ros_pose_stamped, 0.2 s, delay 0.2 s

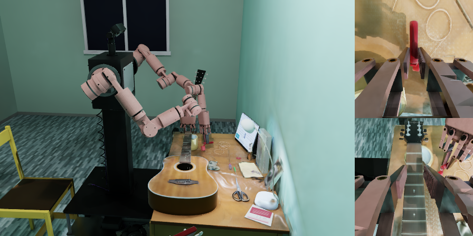R 395 -39 158, -3 64 -77, 100 3 -1, 28. L 506 39 55, 15 -20 -97, 56 -79 25, 14. Camera 514 -1777 867, -10 93 -34, 99 10 0
right_pose: {position: {x: 0.3952, y: -0.0394, z: 0.1576}, orientation: {x: -0.655, y: -0.675, z: -0.234, w: 0.247}}
right_gripper: {position: 0.0282}
left_pose: {position: {x: 0.5055, y: 0.0392, z: 0.0549}, orientation: {x: 0.946, y: 0.300, z: 0.040, w: 0.120}}
left_gripper: {position: 0.0136}

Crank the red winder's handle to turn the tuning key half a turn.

right_pose: {position: {x: 0.3947, y: -0.0401, z: 0.1553}, orientation: {x: -0.655, y: -0.674, z: -0.233, w: 0.248}}
right_gripper: {position: 0.0304}
left_pose: {position: {x: 0.4950, y: 0.0505, z: 0.0492}, orientation: {x: 0.948, y: 0.299, z: 0.032, w: 0.100}}
left_gripper: {position: 0.0103}
